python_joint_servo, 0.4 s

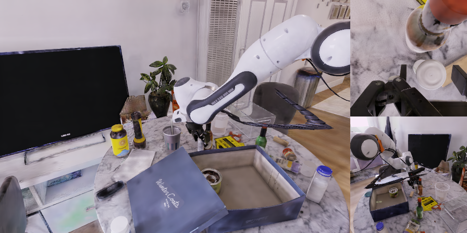R joints 3 59 4 -71 -27 123 -61, 718 4 69, -7 -33 -94, -99 15 2, 62. Camera 265 607 583, 65 -62 -44, -70 -72 -2
arm.servo_j([0.045, 1.037, 0.078, -1.239, -0.463, 2.142, -1.060])
arm.gripper.move(0.062)

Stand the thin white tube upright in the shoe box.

arm.servo_j([0.049, 1.038, 0.074, -1.237, -0.467, 2.144, -1.036])
arm.gripper.move(0.058)
